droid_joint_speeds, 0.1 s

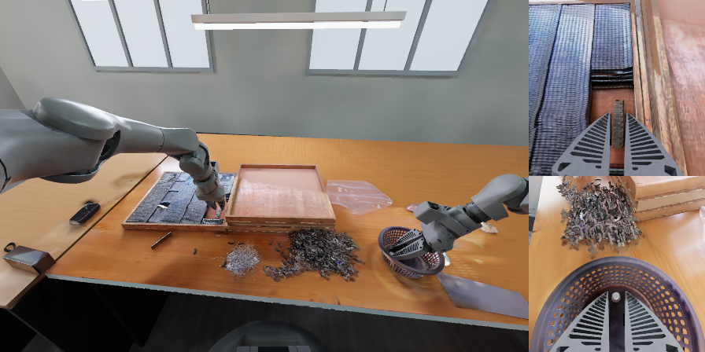R joints 28 -66 -150 -61 58 22 53, 339 -411 27, 15 49 -86, 95 -31 -1, 23. L joints -20 25 126 -52 -133 37 18, 570 217 31, 39 -3 -92, -8 -100 0, 22. Base. Camera -117 25 630, 84 0 -54, 0 -100 0

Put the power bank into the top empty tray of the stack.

[0.18, -0.08, -0.03, -0.13, -0.03, -0.08, 0.01, 0.80, -0.07, 0.06, 0.00, -0.09, 0.00, 0.00, 0.03, 0.81, 0.000, 0.000, 0.00]
